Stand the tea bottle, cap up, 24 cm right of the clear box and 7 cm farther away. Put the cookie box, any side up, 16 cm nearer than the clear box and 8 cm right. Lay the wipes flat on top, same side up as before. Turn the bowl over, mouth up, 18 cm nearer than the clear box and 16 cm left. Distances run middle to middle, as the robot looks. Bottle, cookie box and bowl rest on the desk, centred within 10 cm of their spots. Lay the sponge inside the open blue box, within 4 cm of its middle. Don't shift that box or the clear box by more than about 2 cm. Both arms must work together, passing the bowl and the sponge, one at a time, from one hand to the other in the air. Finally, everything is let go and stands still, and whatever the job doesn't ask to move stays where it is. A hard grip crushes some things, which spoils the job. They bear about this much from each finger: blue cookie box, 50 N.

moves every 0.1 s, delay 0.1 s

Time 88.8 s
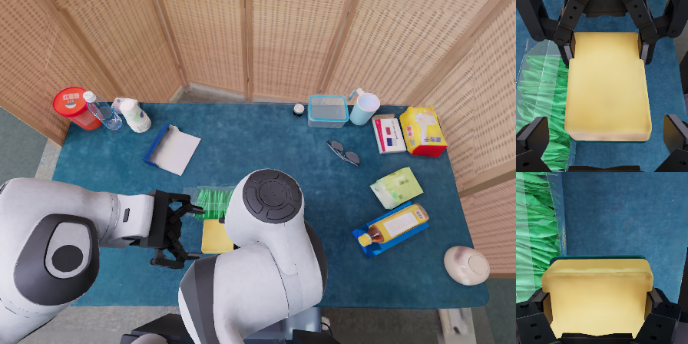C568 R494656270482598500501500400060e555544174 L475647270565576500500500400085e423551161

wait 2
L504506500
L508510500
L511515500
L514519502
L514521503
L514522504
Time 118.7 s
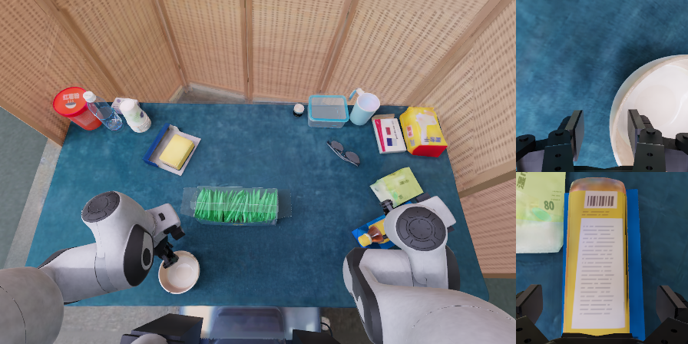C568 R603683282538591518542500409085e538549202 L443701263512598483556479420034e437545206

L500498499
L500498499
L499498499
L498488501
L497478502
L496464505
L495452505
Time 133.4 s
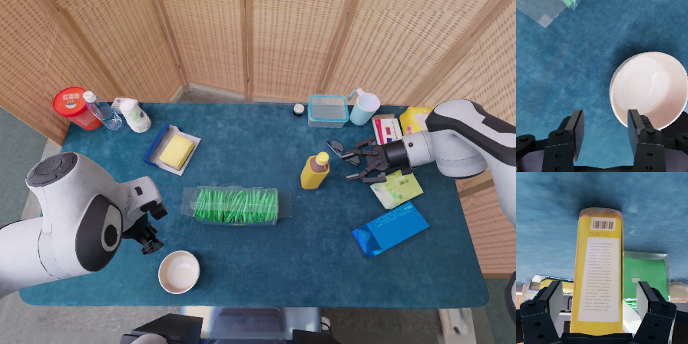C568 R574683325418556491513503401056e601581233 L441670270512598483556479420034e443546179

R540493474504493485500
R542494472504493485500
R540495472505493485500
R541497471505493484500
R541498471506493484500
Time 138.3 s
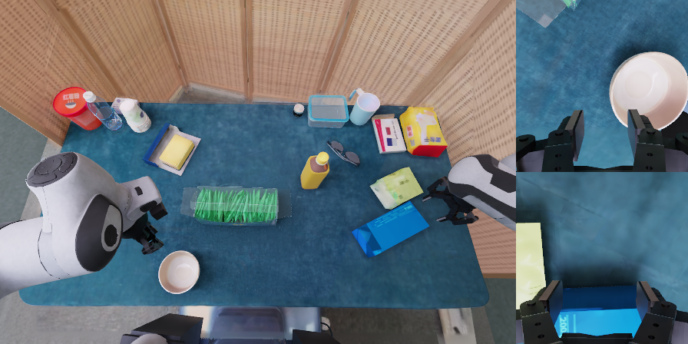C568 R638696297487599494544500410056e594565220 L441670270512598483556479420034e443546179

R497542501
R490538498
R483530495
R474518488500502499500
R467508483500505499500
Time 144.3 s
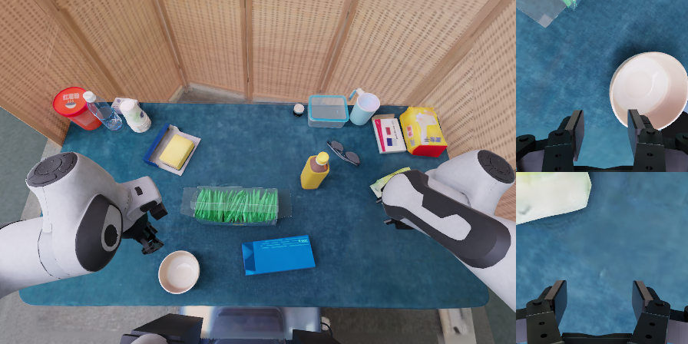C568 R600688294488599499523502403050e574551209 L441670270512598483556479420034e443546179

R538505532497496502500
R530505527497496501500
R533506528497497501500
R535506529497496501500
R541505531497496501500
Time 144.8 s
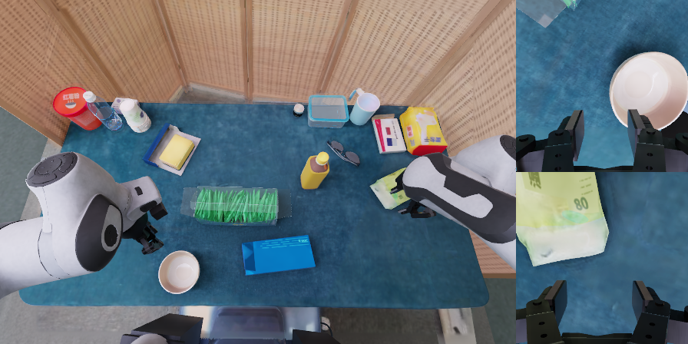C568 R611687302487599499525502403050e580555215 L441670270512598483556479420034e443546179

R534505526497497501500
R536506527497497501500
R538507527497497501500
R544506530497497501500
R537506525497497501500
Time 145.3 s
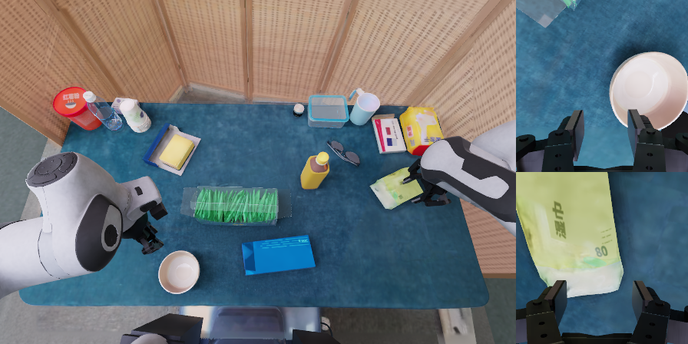C568 R622687310488599499528502404050e586561220 L441670270512598483556479420034e443546179

R539507526497497501500
R541507527497497501500
R545506530497497501500
R537506524497498501500
R535514522497498501500
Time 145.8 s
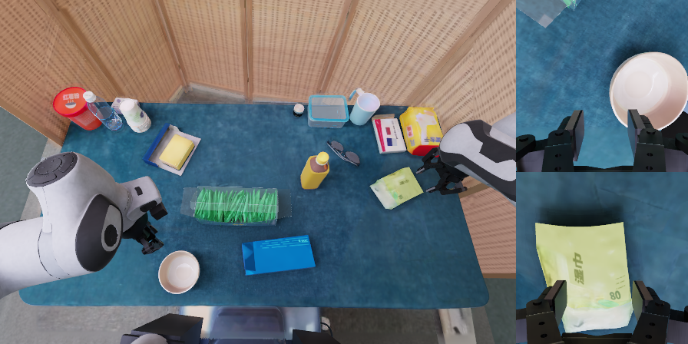C568 R634686319488599498530502405050e592568226 L441670270512598483556479420034e443546179

R532520520497498501500
R530523518497498501500
R528523517498498501500
R525520514
R519519510
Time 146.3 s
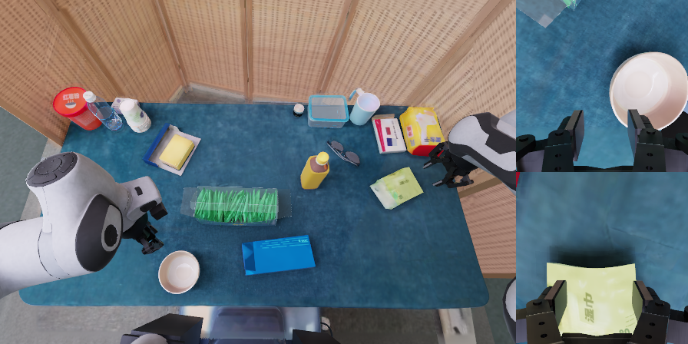C568 R642692324487599498531502405050e597575231 L441670270512598483556479420034e443546179

R515517506
R511516504
R510515502
R510515502
R510515502
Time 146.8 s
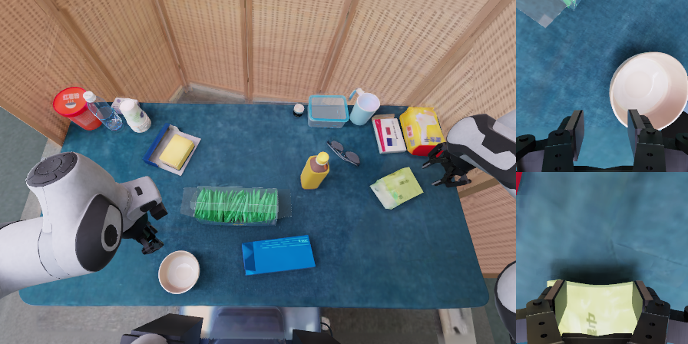C568 R644696325487599497532502405050e599579233 L441670270512598483556479420034e443546179

R510514502
R509511502
R509509503
R510507503
R510506503
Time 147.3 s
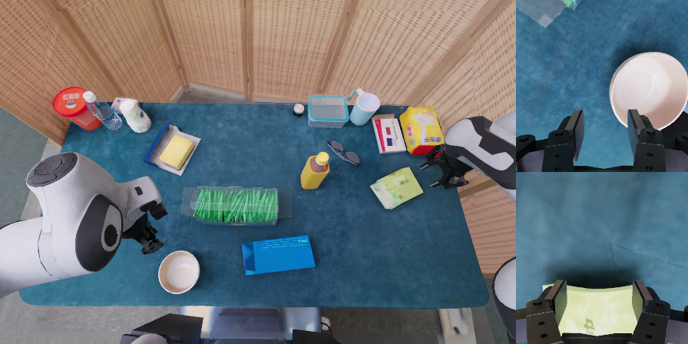C568 R644698325486599497532501405050e600581234 L441670270512598483556479420034e443546179

R509506503
R509506503
R508506502
R505505501
R501502500
hold
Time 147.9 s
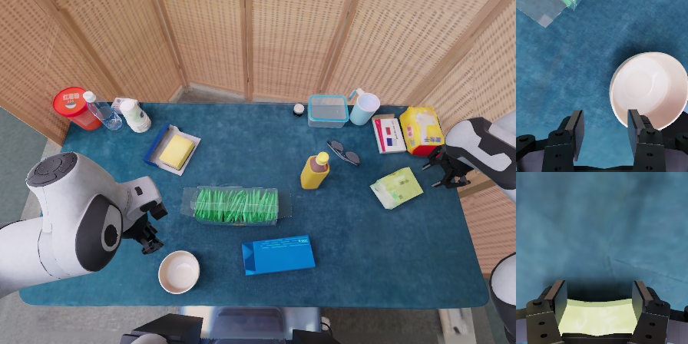C568 R647700325487599496532500405050e601583235 L441670270512598483556479420034e443546179

R497497501
R497497500
R498498500
R499499499
R499499498
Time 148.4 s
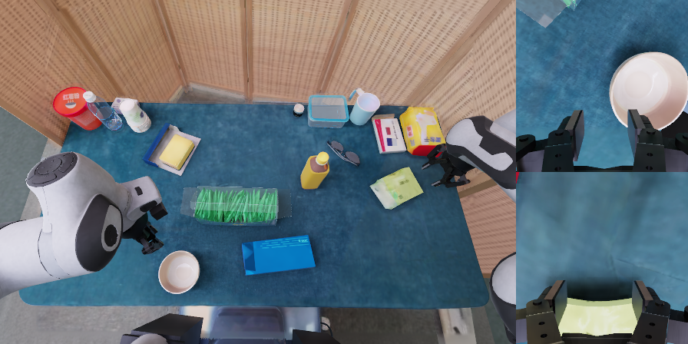C568 R646699326486599496532501405050e601584235 L441670270512598483556479420034e443546179

R500499498
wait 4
R499499499
R498509499499500501500 L511500499501500500511
R497518499499499502500 L521500499501499500511
R494523498 L535501498502498500508
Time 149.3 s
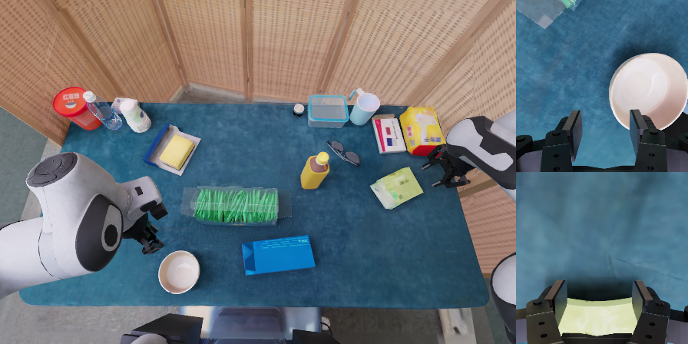C568 R646700325486599495532500405050e602584235 L443670270513598483556479420045e443546179

R492526499499499503500 L545501498503498501500
R491526500 L549500497503497501500
R487519500501498502500 L551499496503497502500
R483512500501497501500 L550499496503496501500
R480507499502496500500 L550499496503496501500
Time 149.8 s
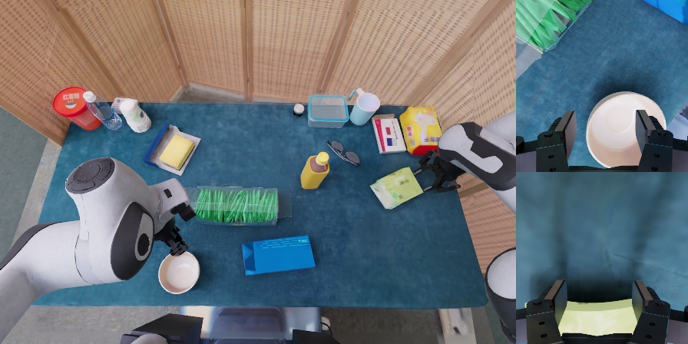C568 R642707323482598492533498406050e602586236 L460671270513598486557481420045e444546177

R485504500503497499500 L535499497503497501500
R482502498502495498500 L535498498503497501500
R478499495502492498500 L538498499503496501500
R472498494502490498500 L546498499503496501500
R478498495502491498500 L537498499502497501500
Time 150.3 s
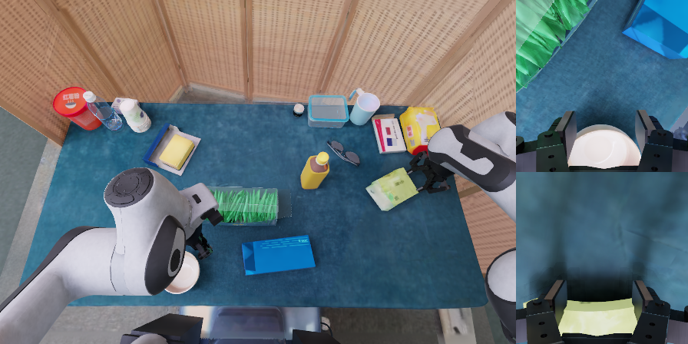C568 R635708323482598491537499407050e601585236 L473672269513599490560484422045e444547176

R477498494502490499500 L541498499
R477498493503488499500 L544498501501497499500
R474499491503487499500 L551499501501496499500
R472499490503486498500 L556501501501496499500
R470499488503485498500 L559501500501496499500
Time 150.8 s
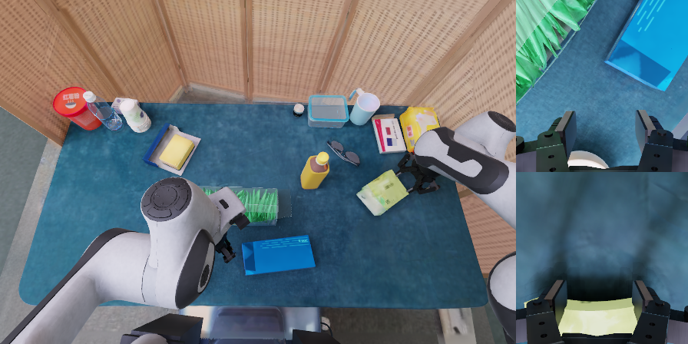C568 R625708322483598490547499412050e598581235 L487671268512599494562488423045e445547176

R470498487502485498500 L560502500501496499500
R479498490502489499500 L545501500500497499500
R481498489502489499500 L545501500500497499500
R481498488503489499500 L546501501500497499500
R478499486503488499500 L552502501500497499500
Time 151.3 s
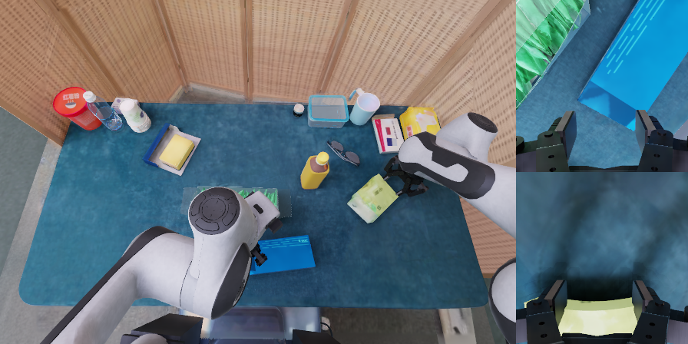C568 R616708318484598487558499418050e595577234 L503671267513599498565490425045e447546181

R482499488503490499500 L541502501
R481498486503491499500 L543502502500498500500
R481498484503492499500 L545502503
R479498482503493499500 L551501503501497500500
R484498485503494498500 L541501503
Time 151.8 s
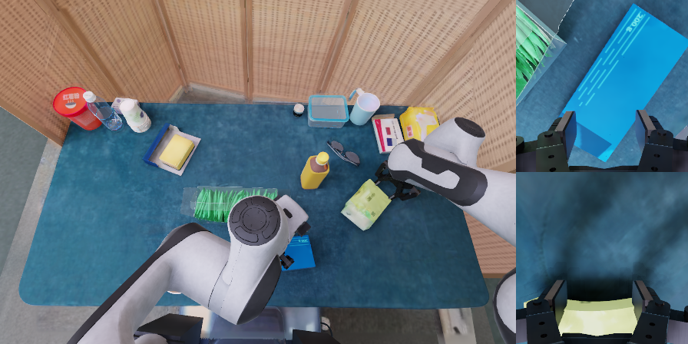C568 R608708314485598486564499423050e593573232 L518671266513599501567492426045e449546188

R484498484503495498500 L543501504500497499500
R483498482503496499500 L544502504
R481498479503497499500 L550502504500497500500
R480498479502498500500 L556503503500497499500
R480499479501498501500 L560504503500496498500
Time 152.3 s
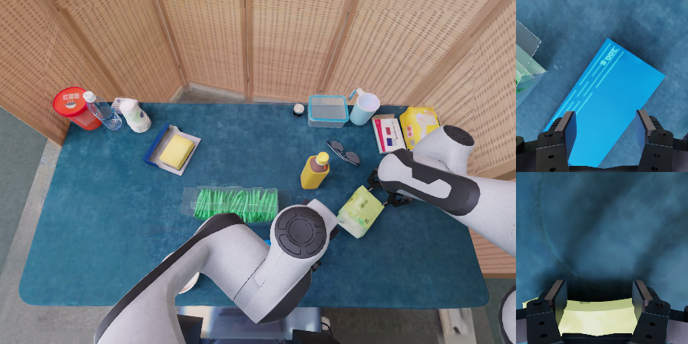C568 R601709308486598486567499426050e590569229 L532671266511599505569496427045e450547199

R480499480501499502500 L560505503500496497500
R482499483500500502500 L558513502500495497500
R484500485500501503500 L556522501500494497500
R486500487500501504500 L553529501501493498500
R490499491501501503500 L546538501501493499500
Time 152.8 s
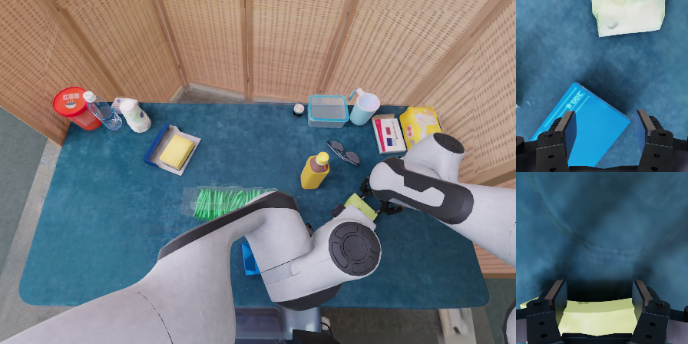C568 R595709302484597483568498427050e588567228 L550674265513599510572498431045e452551217

R494498495 L541545502502493499500
R497498497 L534544504502494499500
R499497498 L527548506502495500500
R499497499 L521548508502496500500
R499497499 L517540509502497500500
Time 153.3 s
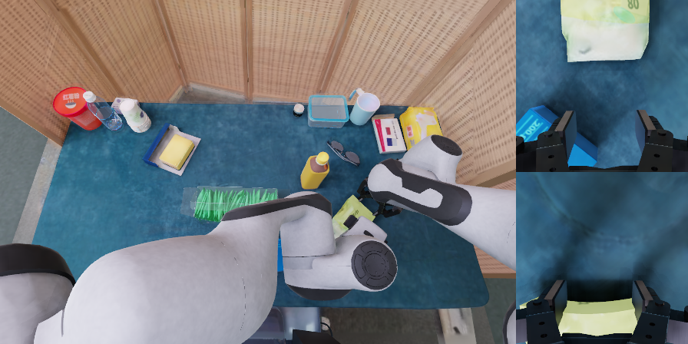C568 R594709301483597482567498426050e588566227 L559689264513598513576499435045e461559230

R500498499 L513536508
L511532508
L509528508
L509525508
L508519508
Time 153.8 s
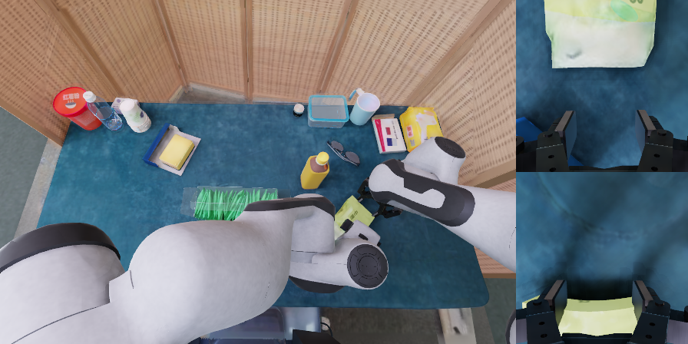C568 R594708301482597484567500426050e587565227 L561699264512598513577499436045e466565236

L508517507
L508515507
L508515507
L507516507
L507516507
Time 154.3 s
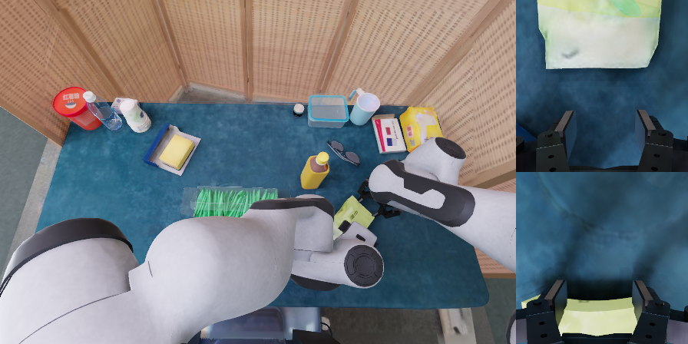C568 R594709301482597484567500426050e587565226 L561703264512598513577499436045e469567237

L507516507
L507513507
L507510507
L507508507
L507506507
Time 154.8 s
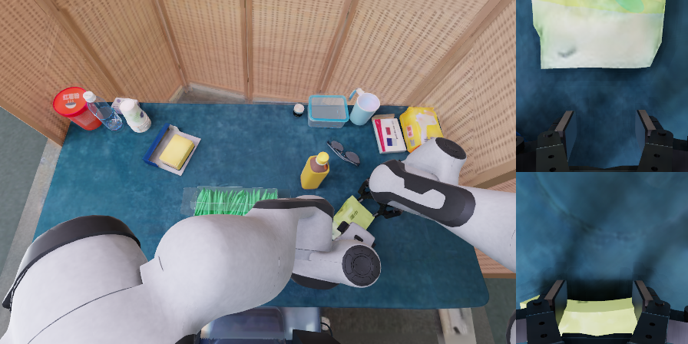C568 R594709300482597484567500426050e587565226 L561706265512598513577499436045e470569238

L506506505
L504504503
L502503502
hold
hold
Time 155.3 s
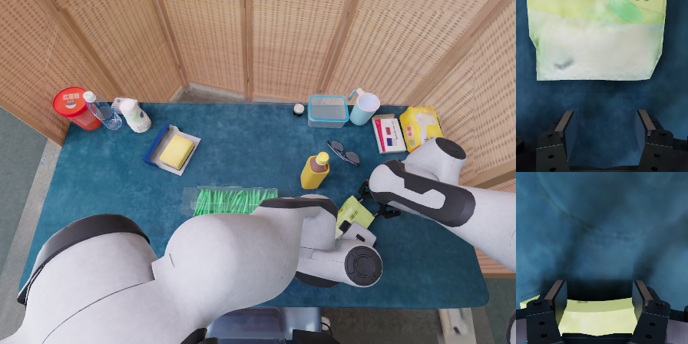C568 R594709300482597484567500426050e587565226 L563708266512598514577500437045e472570239

hold
L499498500
L499498499
L499498499
L499498499
L499498499
L499498499
L499498499
R501504501 L500501504
R501507501 L502504508
R501507501 L505505513
R501506501 L508506516
R500506501 L509509516
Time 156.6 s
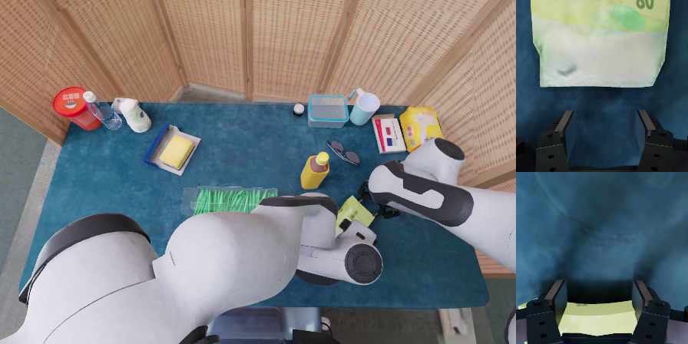C568 R594710300482597484567500426050e587566227 L564707268513598515578499437045e472571240

R499506500 L509511513
R497506498 L508513512
R496506496 L507513511
R494505493 L507511512
R491506491 L507510513
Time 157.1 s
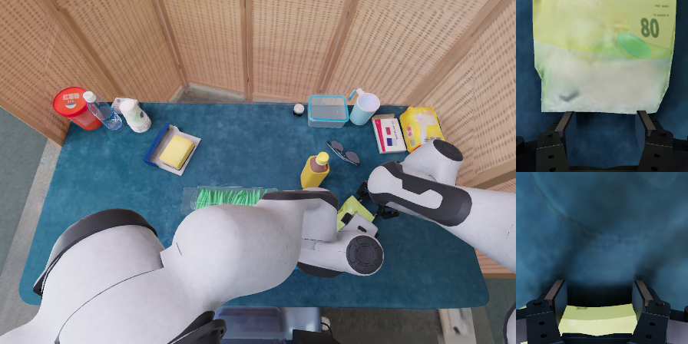C568 R594711300482597484567501426050e588566227 L566709272514598515578498438045e473574242

R491506491 L506508510
R492506490 L504507508
R492506490 L503506506
R492506491 L502506505
R492502491 L502502505
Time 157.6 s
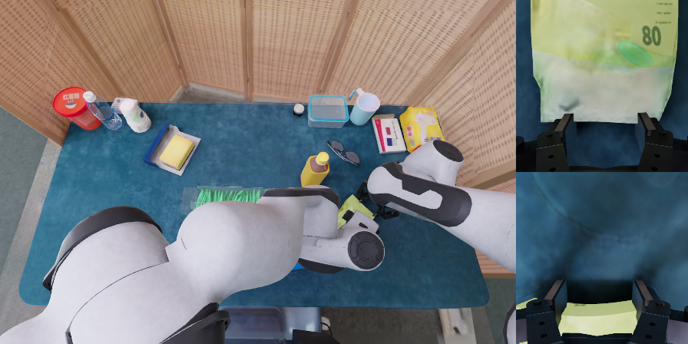C568 R594711300482597485567501426050e588566227 L567709273514598515578498438045e473575243

R492498491 L502498504
R492493490 L502493504
R492489490 L502489503
R492478490 L501478502
R492468490 L501468502
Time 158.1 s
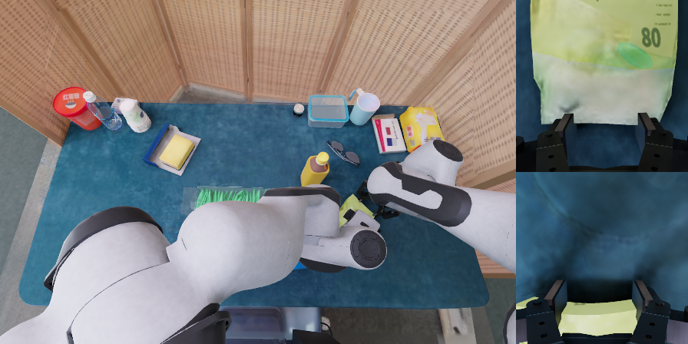C568 R594710301482597485567501426050e587565226 L568709274513598515578499437045e473574242

R491458489 L500459502
R491452487 L498453502
R491455485497500501500 L496456500
R491460484497500502500 L494461498
R490473482496500502500 L492473496
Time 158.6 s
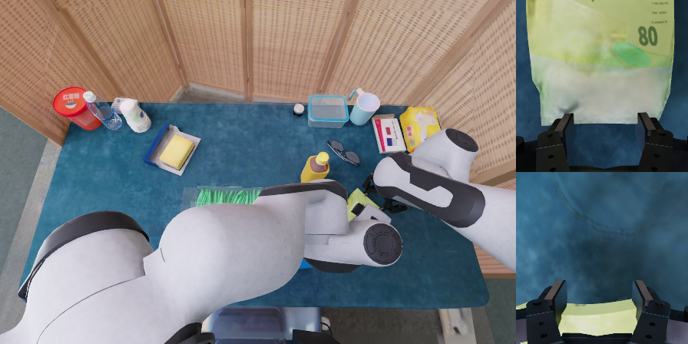C568 R595697303484598487567501426050e583561222 L569696275513598515578500438045e470570239

R489484482496500502500 L492483496
R489492482496500502500 L492491496
R489495482496500503500 L492494496
R490495483497500503500 L493495496
R490494484497500502500 L494494497
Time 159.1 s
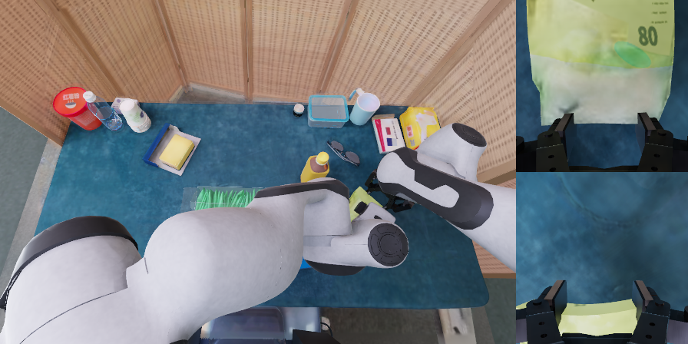C568 R594695302483598486567501426050e581559220 L569694274512598515578500437045e468567238

R492494486497500502500 L495493499
R493495489 L497493500
R495496492 L499495502
R496499494 L501496503
R497501495 L502498504
